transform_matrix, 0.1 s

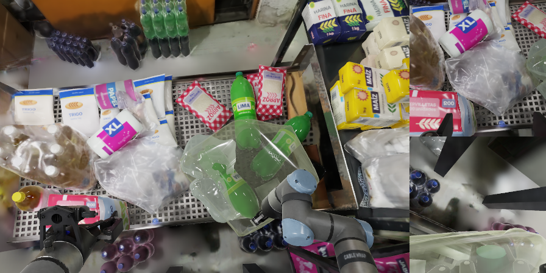R 348 -146 72, -33 27 -90, -49 77 41, 31. L 379 306 414, 46 0 -89, 0 -100 0, 87. Camera 365 46 1082, 29 -1 -96, -3 -100 0
right matrix: -0.808 -0.487 -0.333 0.348 -0.576 0.770 0.273 -0.146 0.123 0.412 -0.903 0.072; gripper: 0.031
left matrix: 0.887 -0.001 0.462 0.379 0.000 -1.000 -0.002 0.306 0.462 0.002 -0.887 0.414; gripper: 0.087

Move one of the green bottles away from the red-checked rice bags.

right matrix: -0.821 -0.488 -0.295 0.345 -0.566 0.765 0.309 -0.139 0.075 0.420 -0.904 0.054; gripper: 0.000
